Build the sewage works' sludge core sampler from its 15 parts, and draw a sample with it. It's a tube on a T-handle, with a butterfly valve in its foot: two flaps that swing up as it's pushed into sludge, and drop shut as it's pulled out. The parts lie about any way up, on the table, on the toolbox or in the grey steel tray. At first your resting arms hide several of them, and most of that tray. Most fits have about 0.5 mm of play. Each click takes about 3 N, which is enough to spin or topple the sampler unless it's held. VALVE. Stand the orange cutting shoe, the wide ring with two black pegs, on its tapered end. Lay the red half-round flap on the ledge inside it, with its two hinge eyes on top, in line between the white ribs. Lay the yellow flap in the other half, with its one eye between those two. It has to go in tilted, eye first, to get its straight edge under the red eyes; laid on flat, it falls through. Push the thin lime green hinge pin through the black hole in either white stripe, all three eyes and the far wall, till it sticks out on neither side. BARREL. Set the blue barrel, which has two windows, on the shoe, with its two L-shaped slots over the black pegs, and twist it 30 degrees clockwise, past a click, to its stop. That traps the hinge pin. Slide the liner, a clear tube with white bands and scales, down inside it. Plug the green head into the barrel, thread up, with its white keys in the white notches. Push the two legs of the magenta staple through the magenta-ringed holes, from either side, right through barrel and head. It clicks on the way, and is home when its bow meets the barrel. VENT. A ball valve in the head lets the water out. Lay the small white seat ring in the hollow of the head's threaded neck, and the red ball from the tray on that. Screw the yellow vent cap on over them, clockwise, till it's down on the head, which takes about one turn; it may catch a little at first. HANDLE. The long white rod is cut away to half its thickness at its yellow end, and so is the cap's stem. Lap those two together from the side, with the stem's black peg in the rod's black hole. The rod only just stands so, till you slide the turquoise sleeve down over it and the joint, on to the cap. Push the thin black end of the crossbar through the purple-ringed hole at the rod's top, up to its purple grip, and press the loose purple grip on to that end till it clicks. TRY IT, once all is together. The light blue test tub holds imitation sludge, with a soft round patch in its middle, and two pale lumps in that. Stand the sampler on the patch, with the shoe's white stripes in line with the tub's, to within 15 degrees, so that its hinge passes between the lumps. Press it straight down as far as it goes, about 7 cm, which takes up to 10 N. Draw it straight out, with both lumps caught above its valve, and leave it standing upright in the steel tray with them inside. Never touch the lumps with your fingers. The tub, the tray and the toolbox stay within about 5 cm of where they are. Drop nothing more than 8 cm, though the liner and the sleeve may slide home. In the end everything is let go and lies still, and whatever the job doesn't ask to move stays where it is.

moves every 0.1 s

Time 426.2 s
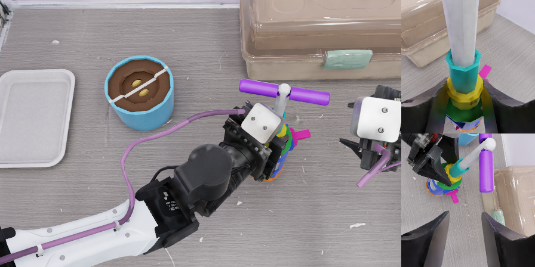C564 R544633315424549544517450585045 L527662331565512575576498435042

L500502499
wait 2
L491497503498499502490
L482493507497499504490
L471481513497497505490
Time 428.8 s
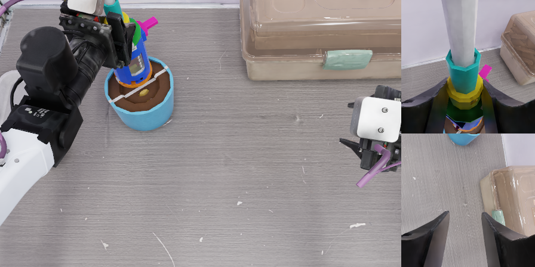C564 R544633315424549544517450585045 L460645375528511595596498472042

L504519498498504500490
L503510498499503500490
L502503498
L502502498
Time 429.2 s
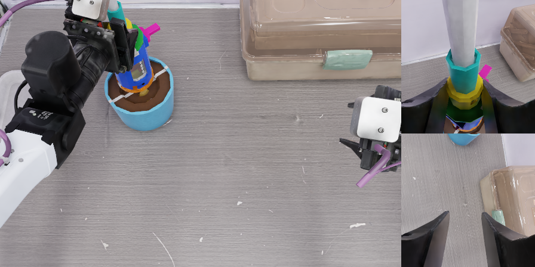C564 R544633315424549544517450585045 L460647375529512595596498471042

L502504498
L502504498
L502504498
hold
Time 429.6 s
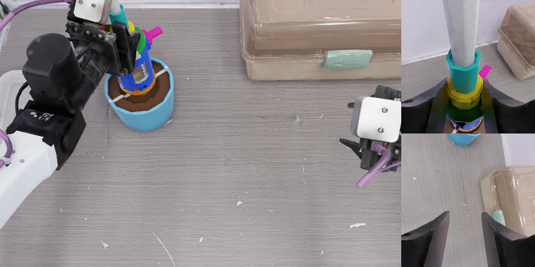C564 R544633315424549544517450585045 L461649374531513594595498469042

hold
L500498500
L500498500
L499498500
L499498500
L499498500
L500498500
L500498500
L499498500
L499498500
L499499501
L499501502502499499490
L499504502
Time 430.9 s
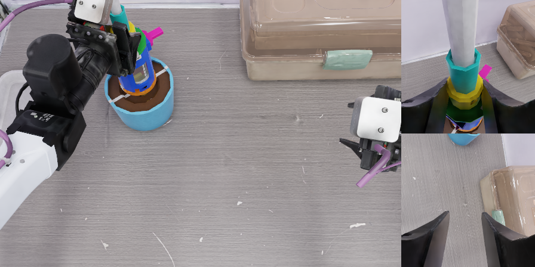C564 R544633315424549544517450585045 L461649374531512594595498469042

L498507502
L498509502
L498510503
L499511503
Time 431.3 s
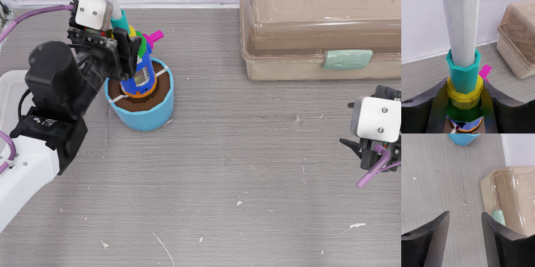C564 R544633315424549544517450585045 L461651373531511594595498469042

L499513503499499500490
L499511503
L499509503
L499506503
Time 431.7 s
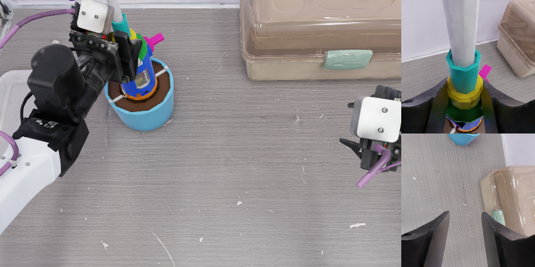C564 R544633315424549544517450585045 L461653373531511594595498469042

L499505503
L499505503
L499505503
L498504503
L498501502
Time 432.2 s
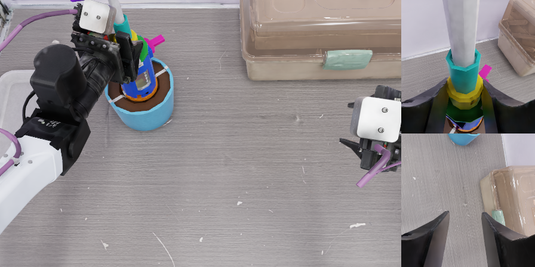C564 R544633315424549544517450585045 L461655374531513594595498469042

L499498501
L499497500
L499497500
L499497500
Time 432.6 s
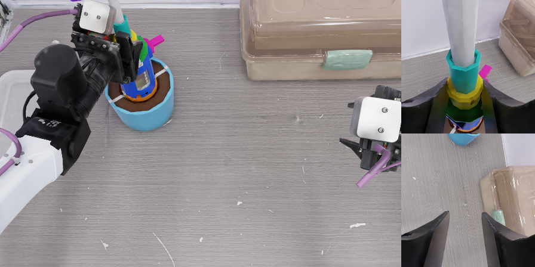C564 R544633315424549544517450585045 L461655374530513594595498470042

L499497500
L500497500
L500497500
L499497500
L499497500
L500497500
L500497500
L500497500
L500497500
L500498500
L500498499
L500498500
hold
L500500500
L500501500
L501505499
L501508499499500500490
L501512499
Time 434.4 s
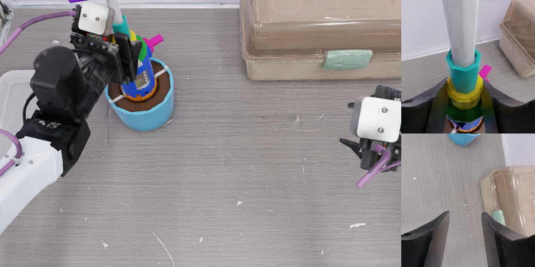C564 R544633315424549544517450585045 L461655374530512595595498470042

L501516499496500500490
L501520498495500501490
L501523498494500501490
L500525498494500501490
